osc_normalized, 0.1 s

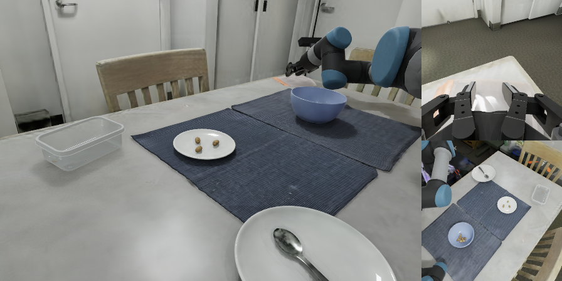R 904 -563 23, 71 -32 -62, -41 -91 0, 40. Camera 240 514 319, 65 -61 -46, -66 -75 5

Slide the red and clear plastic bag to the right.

[-0.050, 0.020, 0.105, 0.035, 0.073, 0.000, 0.07]
